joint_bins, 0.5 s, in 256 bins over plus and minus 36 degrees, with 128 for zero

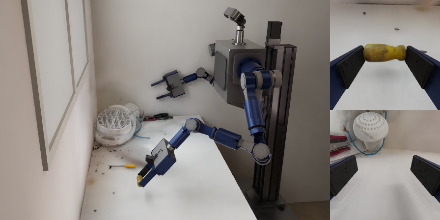R joints 79 -100 -70 -132 -158 -54 62, 394 -404 186, 94 -1 -35, 35 3 94, 86. L joints -88 -49 110 -122 -13 67 -39, 517 478 86, 66 1 -75, 2 -100 0, 62. Camera 557 1775 858, -10 -93 -34, -99 10 0

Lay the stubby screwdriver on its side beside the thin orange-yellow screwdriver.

128 128 128 128 128 128 128 255 94 100 158 125 159 181 98 63
